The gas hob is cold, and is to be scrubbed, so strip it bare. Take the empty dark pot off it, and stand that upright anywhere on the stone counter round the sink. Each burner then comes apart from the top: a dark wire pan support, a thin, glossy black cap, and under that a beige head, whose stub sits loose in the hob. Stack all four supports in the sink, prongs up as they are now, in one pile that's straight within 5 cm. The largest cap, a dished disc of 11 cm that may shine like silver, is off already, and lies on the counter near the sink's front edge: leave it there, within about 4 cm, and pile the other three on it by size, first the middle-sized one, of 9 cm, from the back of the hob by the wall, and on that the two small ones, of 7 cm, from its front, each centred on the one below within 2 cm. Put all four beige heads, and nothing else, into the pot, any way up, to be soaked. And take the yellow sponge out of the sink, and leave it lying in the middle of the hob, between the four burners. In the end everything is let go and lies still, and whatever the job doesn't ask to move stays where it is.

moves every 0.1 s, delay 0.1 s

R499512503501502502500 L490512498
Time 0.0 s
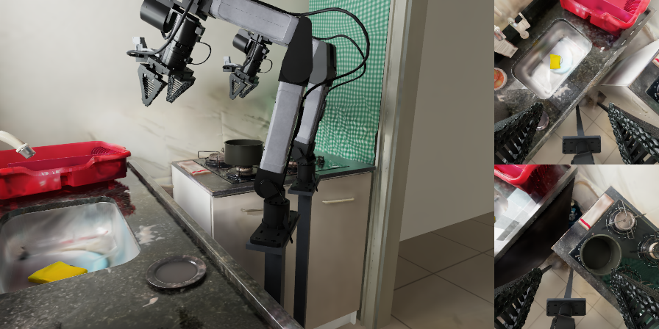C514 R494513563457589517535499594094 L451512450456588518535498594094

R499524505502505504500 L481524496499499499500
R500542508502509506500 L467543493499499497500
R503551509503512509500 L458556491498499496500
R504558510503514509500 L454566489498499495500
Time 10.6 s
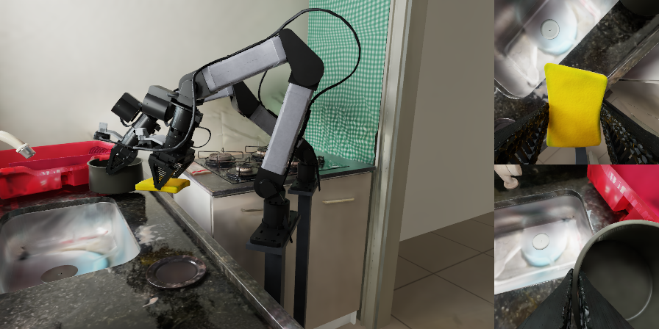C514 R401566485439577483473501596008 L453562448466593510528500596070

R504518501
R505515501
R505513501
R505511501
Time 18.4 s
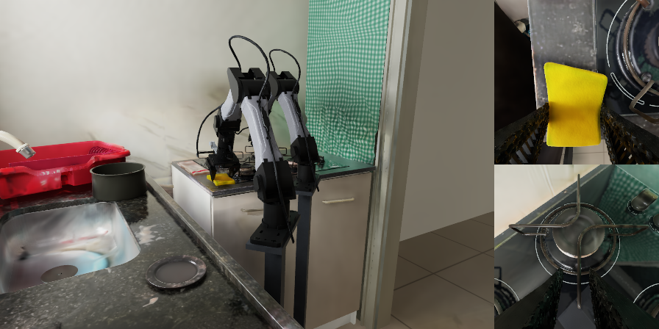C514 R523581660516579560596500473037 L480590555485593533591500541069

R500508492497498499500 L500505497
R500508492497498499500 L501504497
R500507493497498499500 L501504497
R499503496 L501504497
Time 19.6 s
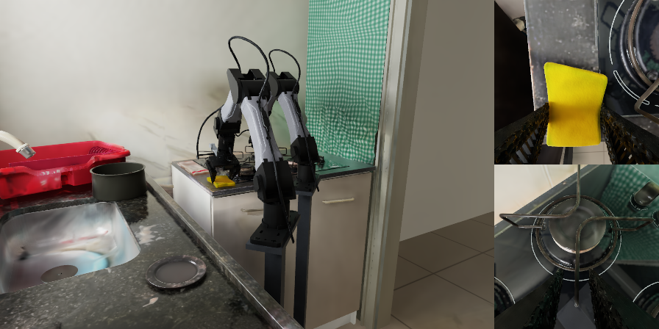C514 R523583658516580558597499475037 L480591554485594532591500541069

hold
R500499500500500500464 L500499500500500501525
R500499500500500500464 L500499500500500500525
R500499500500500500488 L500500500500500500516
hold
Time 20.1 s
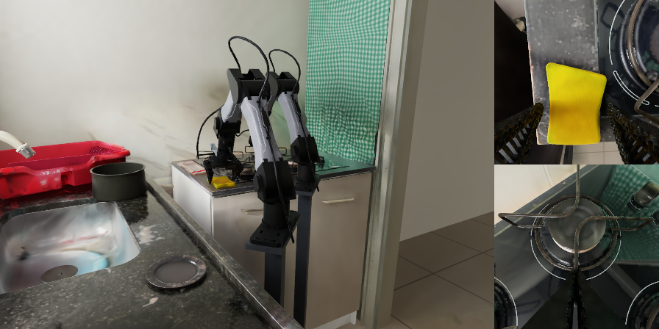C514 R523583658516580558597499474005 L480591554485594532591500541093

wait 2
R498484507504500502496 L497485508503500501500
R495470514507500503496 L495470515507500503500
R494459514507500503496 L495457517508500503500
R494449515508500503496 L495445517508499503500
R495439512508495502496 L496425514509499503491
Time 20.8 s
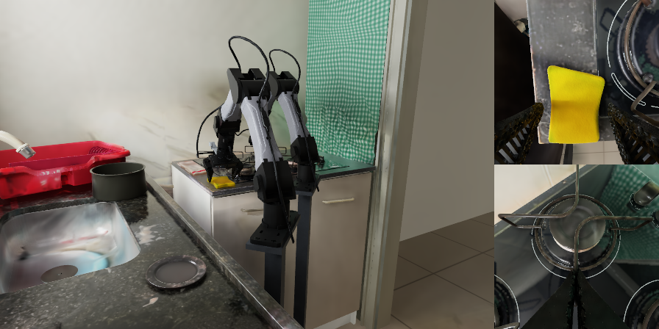C514 R523582658516582555597498475005 L480589555485594532591500541093

R495429509508490502496 L497406512512499504491
R489422490508478502496 L493407484510499503485
R483420473509469503496 L489417455506499502489
R478438449507464502496 L486437431502499501486
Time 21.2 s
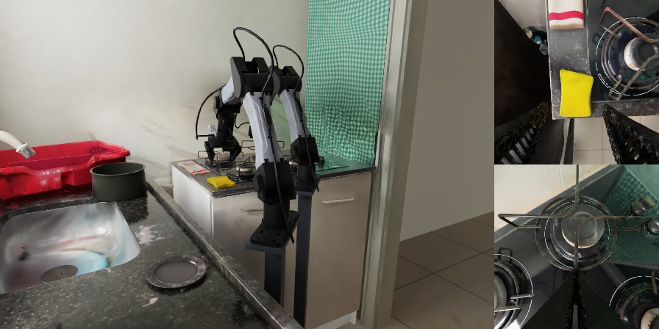C514 R520568652505582556600499492005 L479567550484592534591501542074

R472460436505463501496 L481455419499499500491
R468478430504462500496 L482465418499500500487
R461483427504461501496 L485465420500501500491
R459480428505461503496 L485463423502502500486
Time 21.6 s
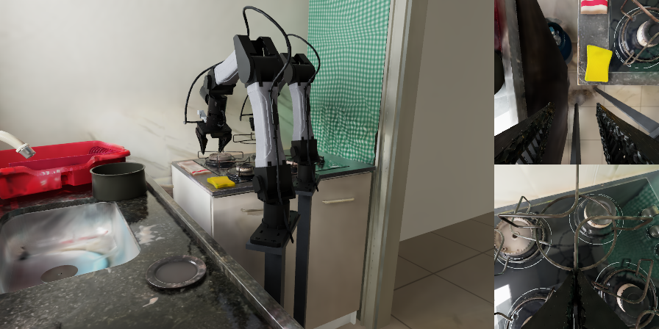C514 R515562627486584552596499528005 L472556521483594529589501546057

R460476430506462504496 L485462425503503501490
R461477430506463504496 L486464426503504501487
R462480427505463504496 L488466427502505501491
R463483426504463504496 L491471441503506501491
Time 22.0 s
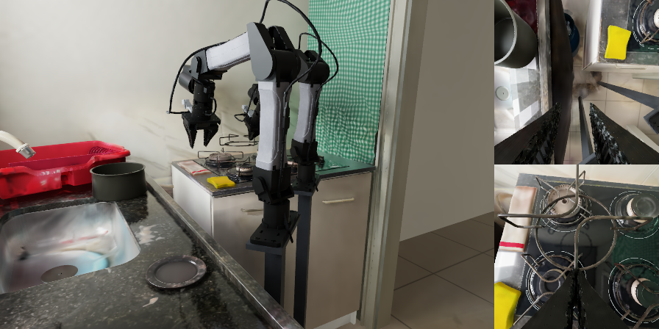C514 R505559602466583544579500562005 L465545494483595528587501550039

R464483426504463504496 L494475454503507502495
R464484426504464505496 L499482477504507502500
R464484425503464505496 L501486492504506502500
R466485424502465505496 L503487501504505502500
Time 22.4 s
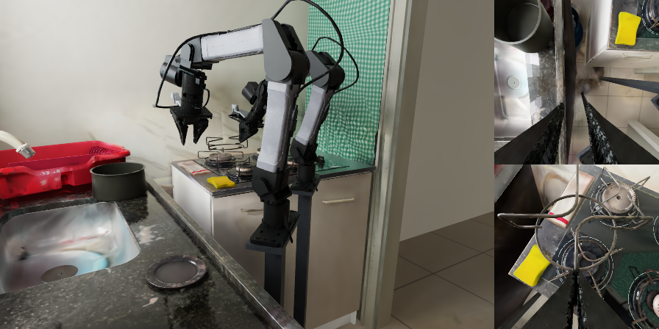C514 R495557577451583527549500587005 L463542482485595528588500547034

R466486424502465505496 L503488501504503502500
R467487423502466505496 L502488501504501502500
R468487423501466505496 L501488501503501502500
R470488422500467505496 L501489501503500502500
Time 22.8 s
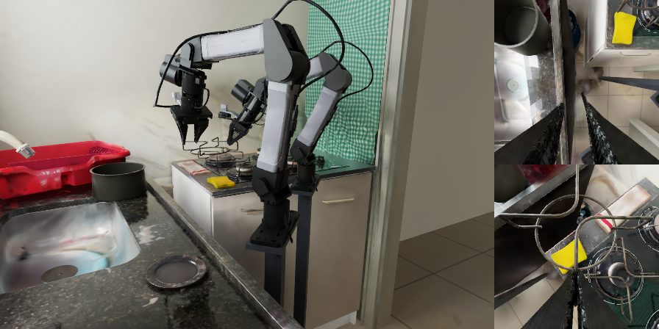C514 R484556551444583507511500599005 L464541482486594530589499545034

R470487423499468505496 L500491501
R469485423499468504496 L499493501
R465483424499468505496 L499496501
R466479436499473507496 L499498500
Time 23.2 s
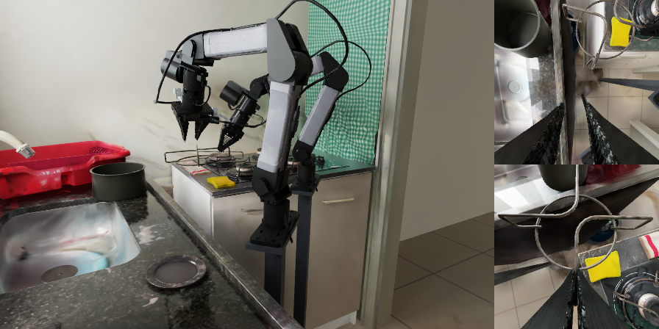C514 R478557525448584486475501597005 L464539482484593532590500544034

R470478447498477508496
R477479468498486507496
R482480482498492507496
R485481490498496507496
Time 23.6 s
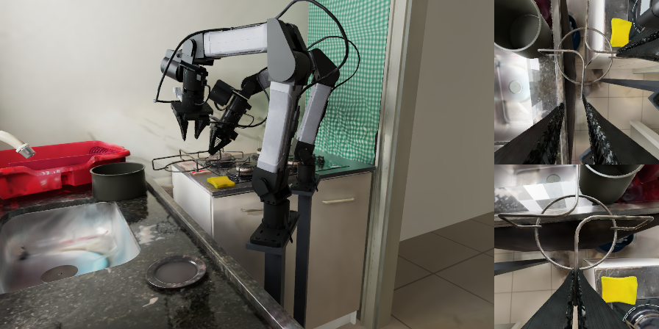C514 R473556514451584477459501591005 L464539482484593532590500545034

R487482492498497507496
R487482492498497507496
R487482492498497507496
R489485494498498506496
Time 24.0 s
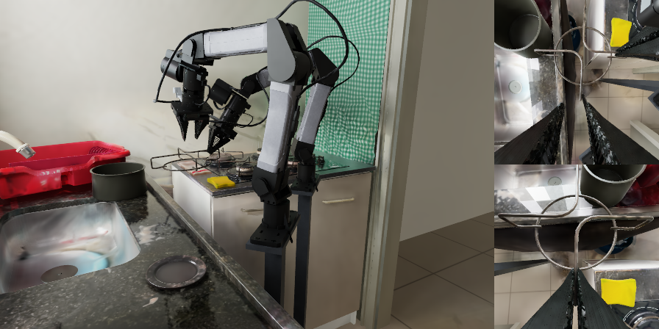C514 R472555513450583476458500591005 L464539482484593532590500545034

R494491496498499503496
R498497498
hold
hold
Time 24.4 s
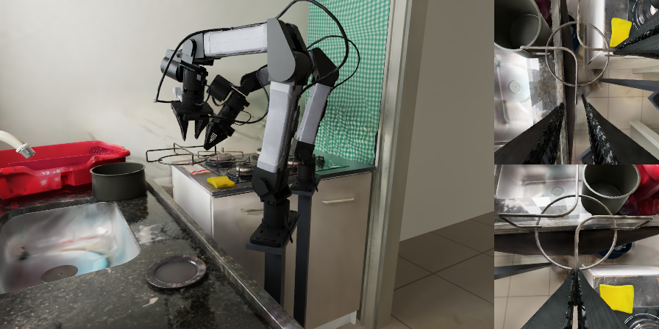C514 R470552512447581474457501590005 L464539482484593532590500545034

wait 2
L496510508
L491519515500501500500
L491528517
L496539513497501496500
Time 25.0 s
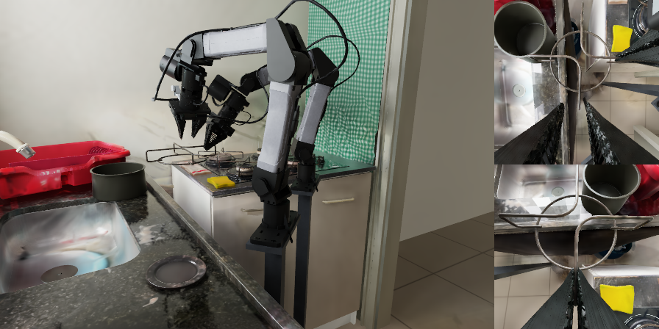C514 R470552512447581474456501590005 L460538485480592535589502545034

L503543507495501494500
L505542503495500495500
L505533501496500496500
L506525499496500496500
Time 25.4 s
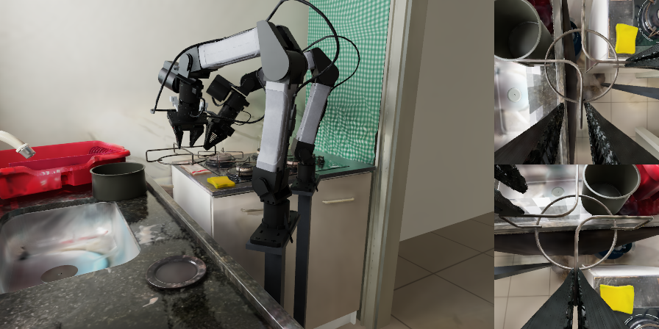C514 R470552512447581474456501590005 L459547488481592535590501544034

L505519499496500496500
L505517499496500497500
L505517499496500497500
L505517499496500497500
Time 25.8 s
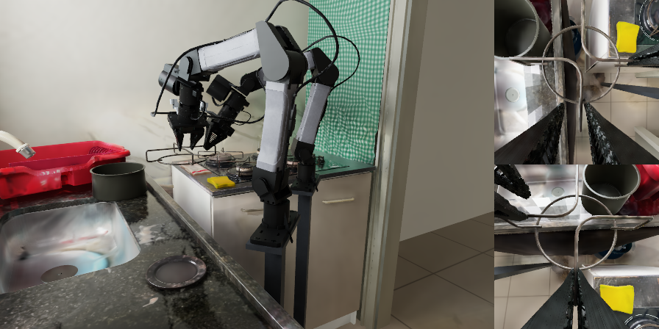C514 R470552512447581474456501590005 L459548488482592535590501544034

L503514499497500497500
L501509499
L500504500
hold
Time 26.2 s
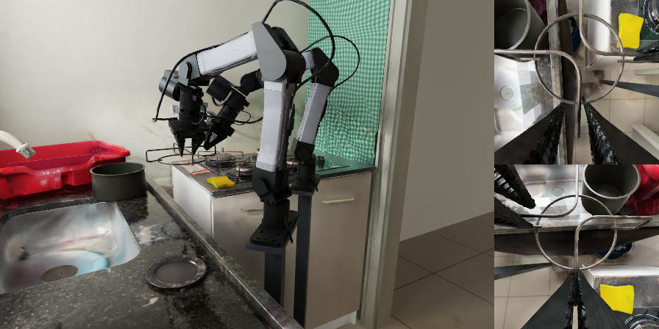C514 R470552512447581474456501590005 L460551487484593532590500544034

hold
hold
L500501500500500500465
L501501500500500500465
L500500499499500500489
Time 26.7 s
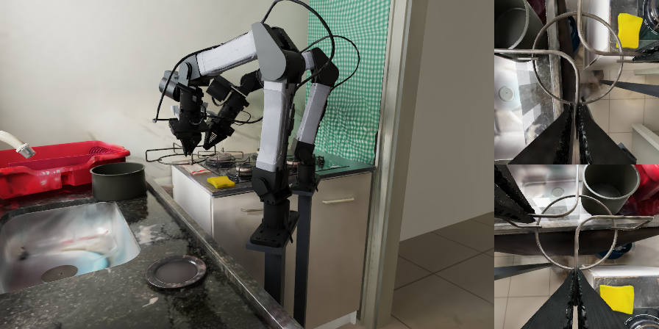C514 R470552512446580474457500590005 L461552488485593533590499543005

L499500498
L499500498
L499500498
L499500498
L499500498
L499500498
L499500498
L499500498
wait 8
R500500500500500500530
R500500500500500500530
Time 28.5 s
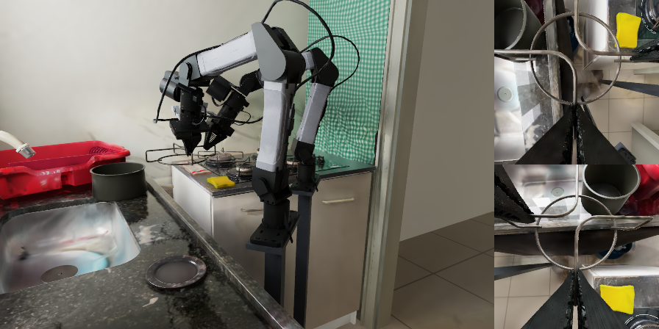C514 R470552512447580474457501590010 L461552488485594532590499544005

R501500500500500500519 L499498502
R501502501 L502494507505502500495
R501502501 L503494508506503500495
R501502501 L503494508506503499495
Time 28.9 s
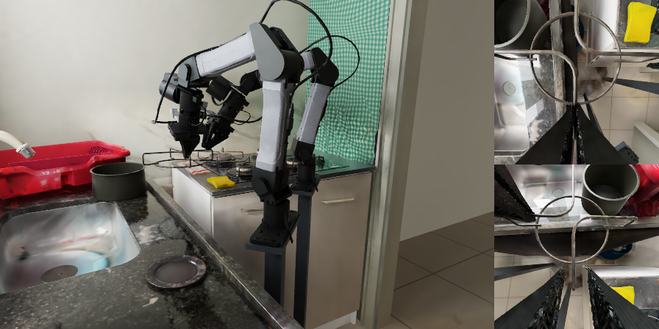C514 R470551512446580473456501590034 L460553486484595527589502546005

R511498506 L503494507505503500495
R520493511 L503494506504502500495
R529490515 L489495496503502501495
R532493520 L475495487
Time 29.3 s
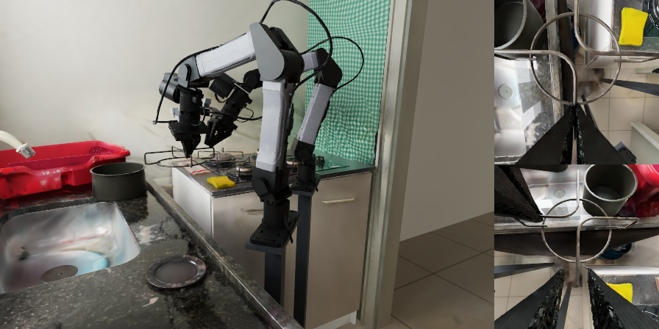C514 R474547513445579473456500590034 L460553487486594531590499544005

R536501532501502498500 L460496477501500502495
R539506542501504498500 L451498474500499501495
R530513558501506498500 L444501467499494500495
R519518568500505498500 L439502462499488499495
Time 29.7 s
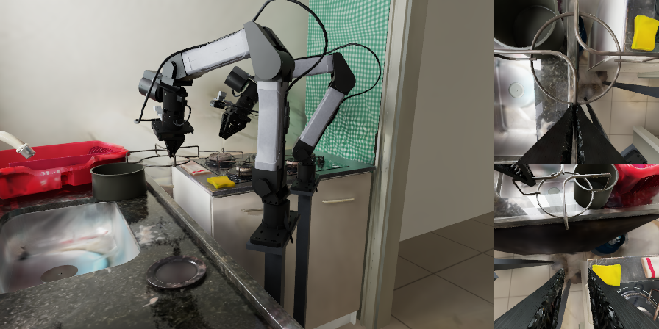C514 R485543528442579479465499594034 L445552478482593532587500550005

R512524573499504497500 L434501458499484500495
R509526572499501497500 L433502456499481499495
R505521572499500499500 L433502456499480499495
R502515574500501502500 L432503455499478499495
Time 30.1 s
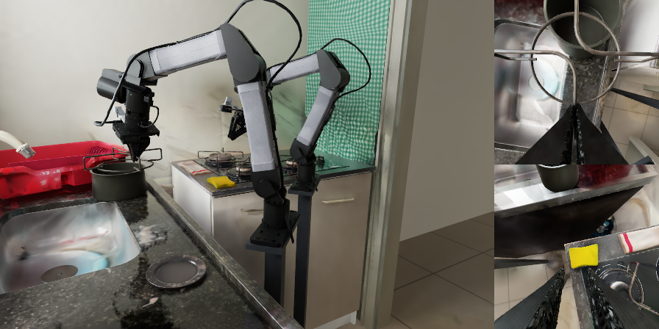C514 R489551556443581485477502597034 L422551464475593527575500566005

R502515575500502502500 L432508453499476498495
R502516576500503502500 L433513451499473498495
R501516579500503502500 L447537459498478498495
R502517580500504502500 L460559467498483497495
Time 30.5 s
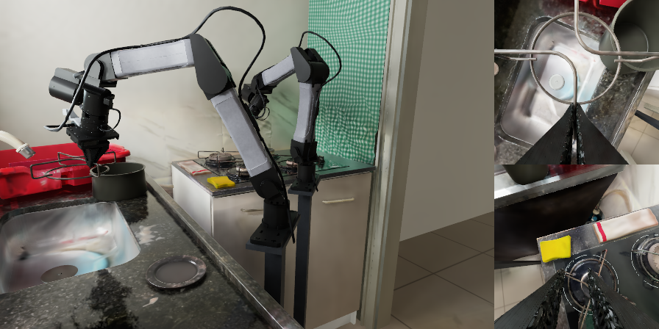C514 R489555582442581489484502599034 L400554450468592522557500582005

R503517580500505502500 L480577480498490496495
R504518580500506501500 L496590488498494494495
R504519580499507501500 L509598492498496492495
R505522579498508500500 L512599493498497491495
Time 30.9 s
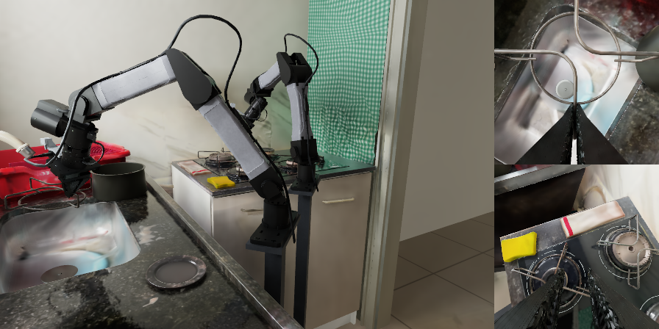C514 R489558611439579497492498600034 L392577447464591521552501586005

R506524577496509500500 L513586492497497492495
R507525576496509500500 L513572492497497493495
R508524565496508500500 L511546492497497494495
R508523553496507500500 L509527492498497495495
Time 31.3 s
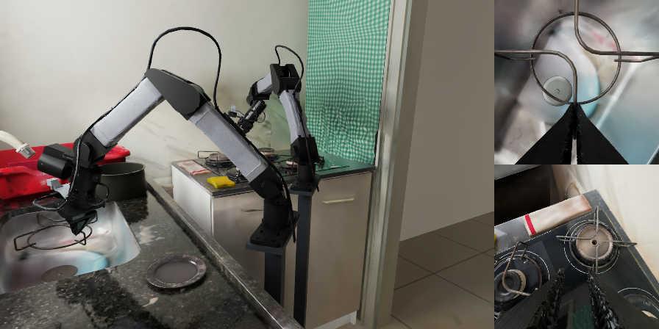C514 R489561635439579502500497600034 L394596447466592520552500586005

R506519529495505499500 L507516492498497496495
R505516513495503499500 L507515492498497496495
R505515502495503499500 L507515492498497496495
R505515501495503499500 L507515492498497496495
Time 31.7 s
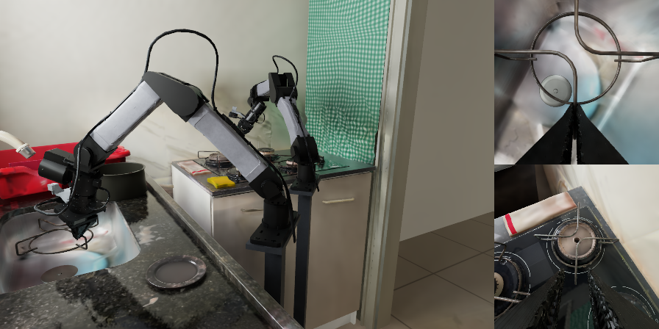C514 R490563644439579504503497600034 L394598447467592520551500586005

R506517500495503499500 L507514493498498496495
R506517500495502499500 L506512495498498497495
R506516500495502499500 L504507498
R505514500496502499500 L501502499
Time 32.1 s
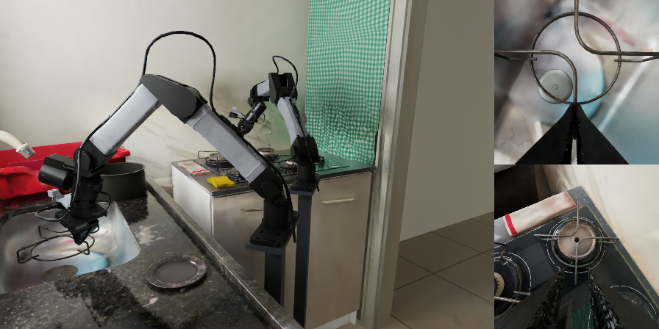C514 R490565645439579503504499600034 L396602445470594518549500587005

R503509499497501500500
R501503498
R500502499
R500502499
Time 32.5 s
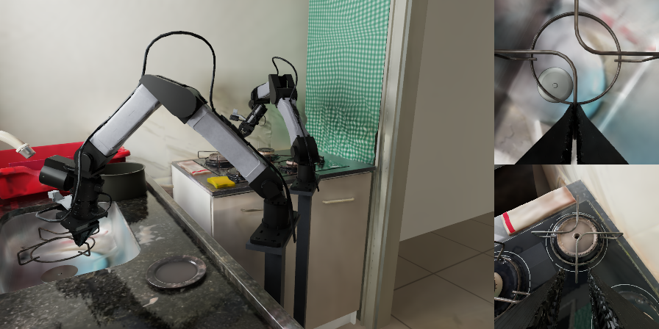C514 R491567645440580502505501600034 L396602445470594517549500587005

hold
hold
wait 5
R498513500 L502507501
R495526500500501500500 L504516502
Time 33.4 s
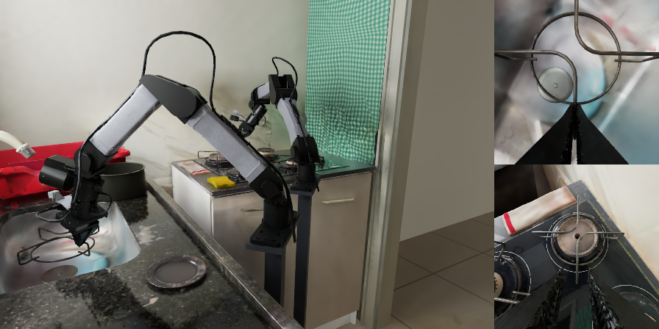C514 R491567645439579502505502600034 L395602445469593517549500587005

R495533500 L507520502
R495533498 L511523502500500496495
R494529498 L508519501500500497495
R494525498 L505515501
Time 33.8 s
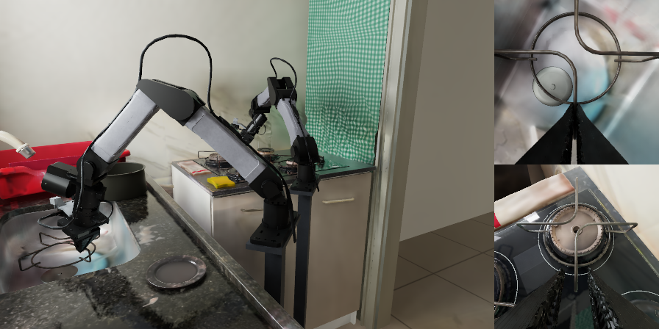C514 R491579645439579503507502600034 L396608445469593517549500587005

R495515499 L504510501
R496506499 L505507501
R495499500 L505505501
R494497500 L504504501
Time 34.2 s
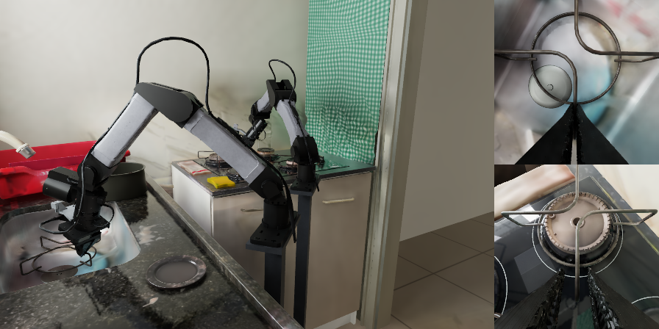C514 R491584645439580502507503600034 L396609445468593517549500587005

R495497500 L504503501
R495497500 L504504501
R496497500 L503503500
R496497500 L502502500
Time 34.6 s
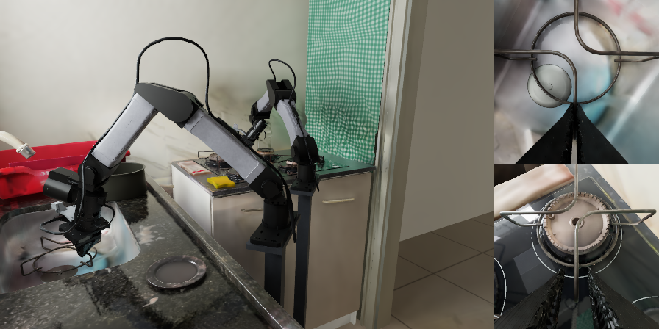C514 R491584645439579502507503600034 L397610445469593517549500587005

R497497499
R497497500
R498497500
R499497501
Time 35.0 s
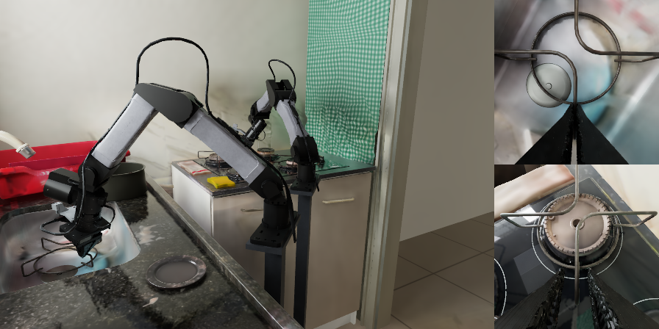C514 R490584645439579502507503600034 L397610445469594517549500587005

R500498501
R500497501
R500498501
R500498501
R500498501
R500498501
R500498501
R500498501
R500498501501500500467 L501500500500500500529
R500498501501500500467 L501500500500500500529
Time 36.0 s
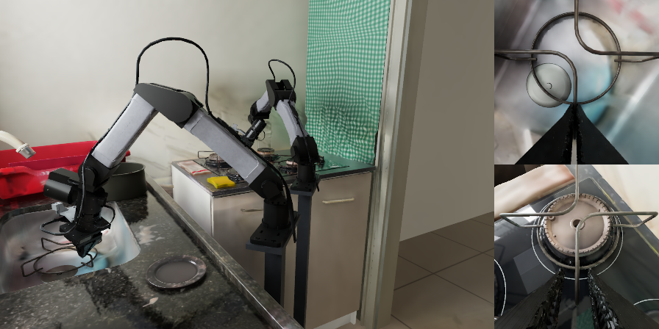C514 R490584645440580502507502600012 L397610445469594517549500587014

R500498500500500500489 L501500500500500500519
R500498500
R500498500
R500498500
R498486507504500501496 L493486500500500503500
R495474514507500502496 L486473501500500506500
R495464515508500502496 L485462501500501507500
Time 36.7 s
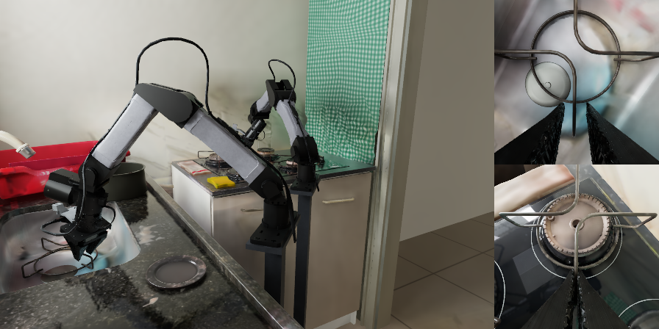C514 R490583645440580503507502600005 L397610445470594517549500587033

R494456515508500503496 L484451500500501507500
R494449513507499504496 L479429501500504510500
R492441514509498505496 L473412502500507514500
R491437489506494504496 L475399504500511514500
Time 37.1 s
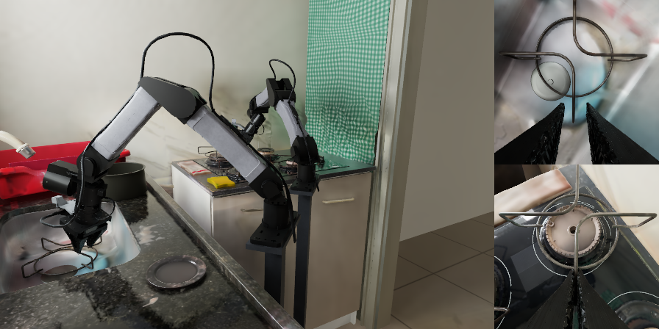C514 R490576648441581505507499600005 L398602445471594517549499587033

R492440460500491503496 L481394505500514512500
R489452435499489502496 L496399512500516511500
R484464424502488504496 L509404518501518511500
R484477418501488504496 L536423527501518507500
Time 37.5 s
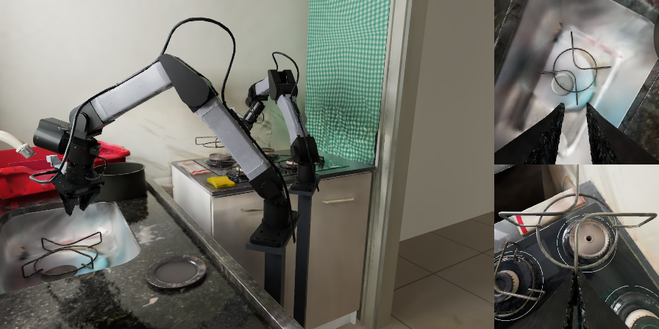C514 R488561631442582499500501600005 L398574446470593520559501581033

R485484418500489504496 L554438536501518504500
R486487421500490504496 L569453543501518500500
R486486422500491504496 L573463543501517498500
R486486423500492504496 L571467539501516499500
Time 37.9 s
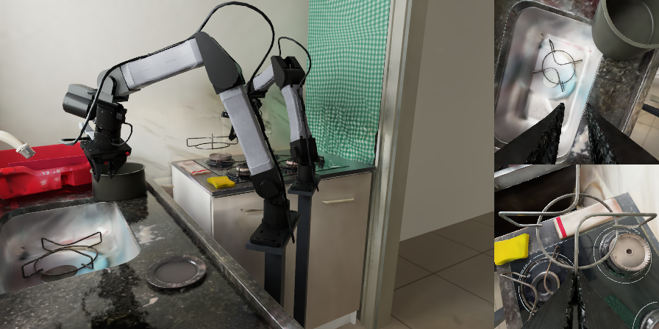C514 R484559603443582491487502599005 L418558457475594525572501570033

R487487423499493503496 L569466538501515501500
R487489424499493503496 L568465538502515502500
R487490425499494503496 L567465537502514502500
R488491426498495503496 L566468536502512501500
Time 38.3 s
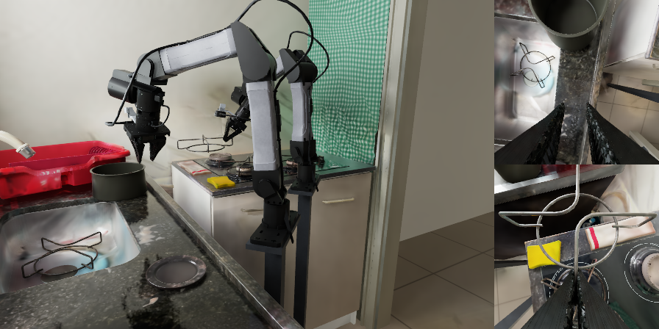C514 R480556579443581486477500597005 L439550468480594528581500558033

R489492426498495502496 L565469535501511500500
R489493427497496501496 L554475527501508500500
R488493427497496501496 L542479520500505501500
R489494428497497500496 L524487509
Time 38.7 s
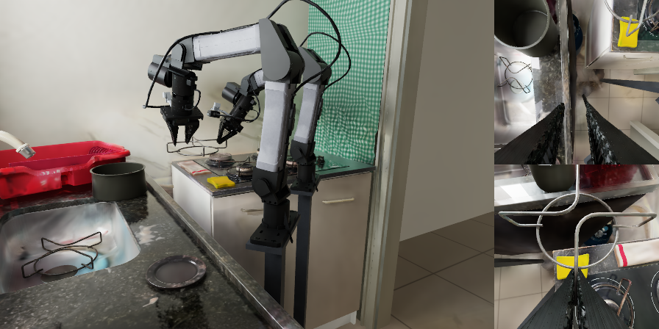C514 R476554549444581480465499594005 L460540481485593532590499544033

R489495429497498500496 L512493502
R489495431498498500496 L504495497
R489496433498499500496 L503496497
R491496446498501500496 L503496498
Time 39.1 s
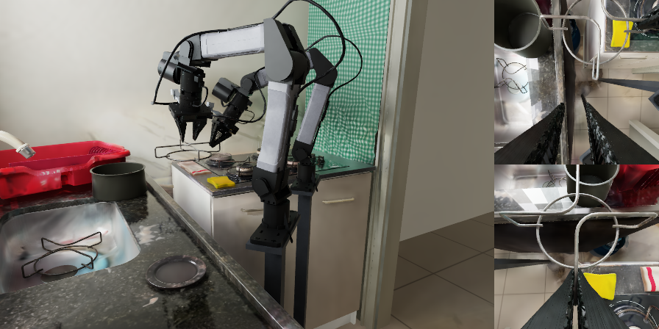C514 R472552522447580473454499589005 L462540482485594532589499545033

R492497458499503499496 L504496498
R493498480499505500496 L503496498
R492497495500505501496 L502497499
R491497503500504502496
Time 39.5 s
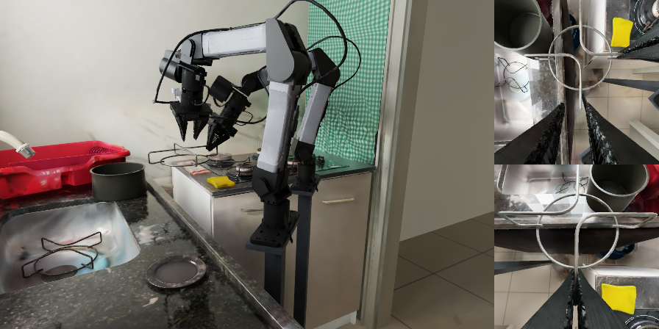C514 R472552511448581472454501589005 L463539482484593532589500545033

R492497503
R493497501
R493497501
R494498501
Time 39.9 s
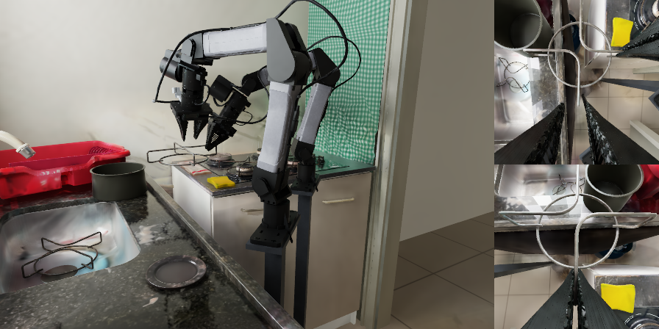C514 R471552512447581473456500590005 L463539482484594531589500545033

R496498501
R497498501
R497496501
R497496500
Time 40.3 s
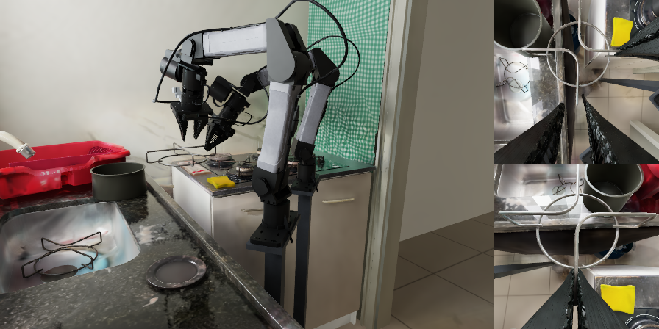C514 R471552512447581473456500590005 L463539482484594531589500545033

R498497500
R499498500
hold
hold
